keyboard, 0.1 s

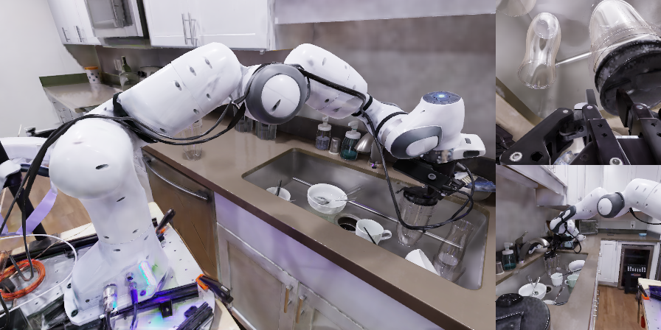R 580 435 616, 39 91 16, -40 1 91, 26. Camera 480, -1 47 88, 100 1 0

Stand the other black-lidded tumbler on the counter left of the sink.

> f3
